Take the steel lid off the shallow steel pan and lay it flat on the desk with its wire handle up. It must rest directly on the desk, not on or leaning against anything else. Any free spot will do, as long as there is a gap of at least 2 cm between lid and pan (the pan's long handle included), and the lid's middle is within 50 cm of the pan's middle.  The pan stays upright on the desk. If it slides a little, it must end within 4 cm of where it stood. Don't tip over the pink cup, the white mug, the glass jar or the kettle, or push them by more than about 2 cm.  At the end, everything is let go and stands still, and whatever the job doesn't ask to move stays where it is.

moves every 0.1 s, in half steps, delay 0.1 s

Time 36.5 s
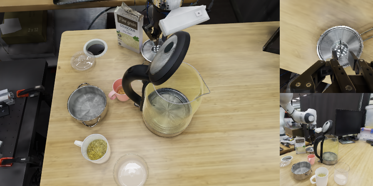C563 R517637368498600503410500456030e415524326

R492554506
R491552501
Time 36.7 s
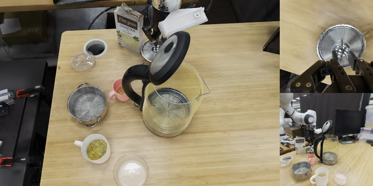C563 R517640369498600504410500456030e416525327

R492540499
R492528497
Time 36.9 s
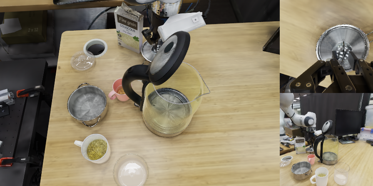C563 R517644369498600503410500456030e417527328

R492516497
R492510497
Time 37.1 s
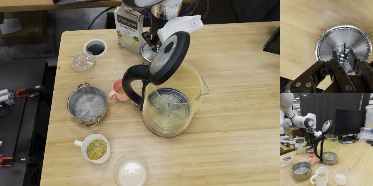C563 R517646369498600503410500456030e418528328

R492506497500498500490
R492504497500498500490
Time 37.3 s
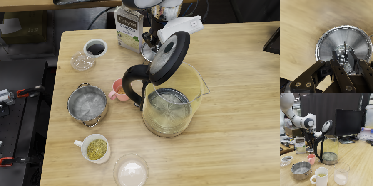C563 R517647369498600503410500456029e418528328

R492504497500498500473
R492504497500500500480
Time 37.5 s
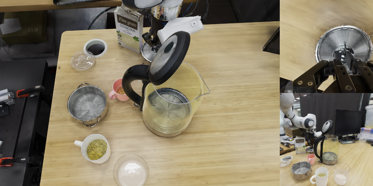C563 R517647369498600503410500455019e418528328

R492504497500500500483
R492504497500500500492
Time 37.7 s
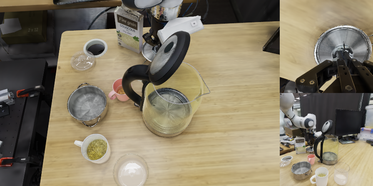C563 R517647369498600503411500455006e418528328

R492502497
R492502497
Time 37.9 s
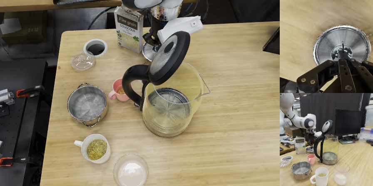C563 R517647369498600503411500455004e418528328

R492502497
R492502497
R492502497
R492502497
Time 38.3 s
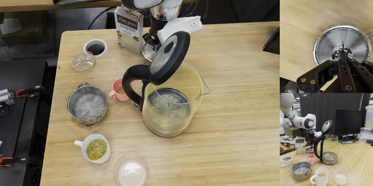C563 R517647369499600504411500455003e418528328

R492502497
R492492497
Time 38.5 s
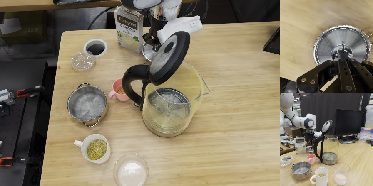C563 R517647369499600504411501455003e418528328

R492484497
R495476496
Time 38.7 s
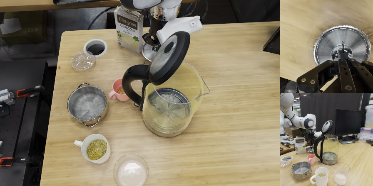C563 R517647369499600504411501455003e418528328

R497468495
R499456489
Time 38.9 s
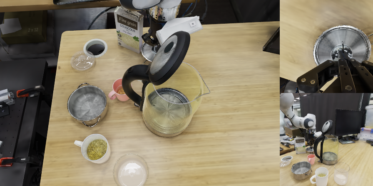C563 R516647369499600504411500455003e418527328

R501448485
R501436479
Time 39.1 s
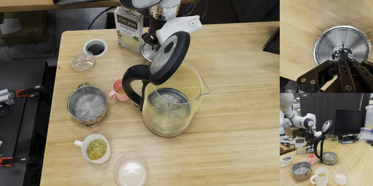C563 R517646369499600504411501455003e417527327

R500430475
R499442478
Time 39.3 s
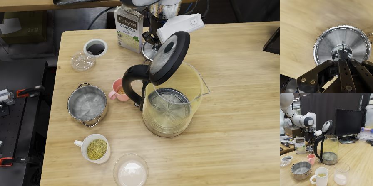C563 R517643368500600504410501455003e416525327

R497456484
R494470492
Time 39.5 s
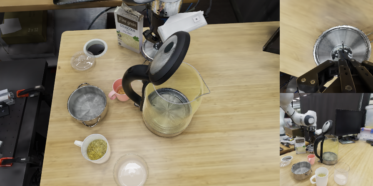C563 R517640366500600504410502456003e416524326

R494478494
R495480496
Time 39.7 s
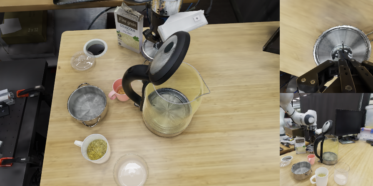C563 R517639366499600504410501455003e415523325

R499480497
R503482499
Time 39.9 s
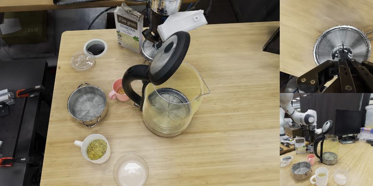C563 R516638366498600504411500455003e415523325

R504488499
R506496500
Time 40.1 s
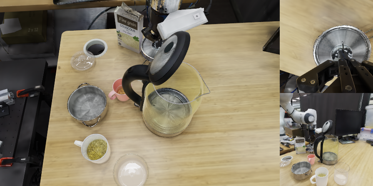C563 R516637366498600504411500455003e414522325

R506502500
R506504500
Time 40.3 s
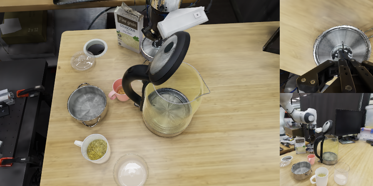C563 R516636365498600503411500455003e414522325

R506504502
R506504502
R506506502
R506506502
R504506501
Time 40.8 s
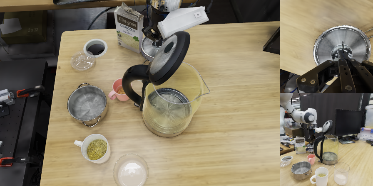C563 R516636365498600504411500455003e414522325

R504506501
R502504501
